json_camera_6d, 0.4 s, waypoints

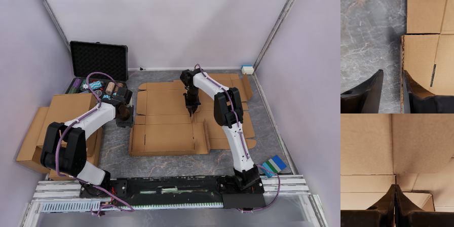R 117 2 1003, 0 62 79, 100 -3 2, 1. L -214 58 907, -2 19 98, 100 -2 2, 26. Camera 866, 1 -54 -84
{"right": {"position": [0.117, 0.002, 1.003], "rotation": [-0.040, -0.787, 0.615, 0.999, -0.034, 0.022], "gripper": 0.001}, "left": {"position": [-0.214, 0.058, 0.907], "rotation": [-0.023, -0.981, 0.195, 1.000, -0.020, 0.019], "gripper": 0.026}}

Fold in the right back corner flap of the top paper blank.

{"right": {"position": [0.109, -0.011, 0.994], "rotation": [-0.032, -0.935, 0.352, 0.999, -0.025, 0.024], "gripper": 0.000}, "left": {"position": [-0.214, 0.006, 0.904], "rotation": [-0.096, -0.974, 0.206, 0.986, -0.122, -0.114], "gripper": 0.056}}
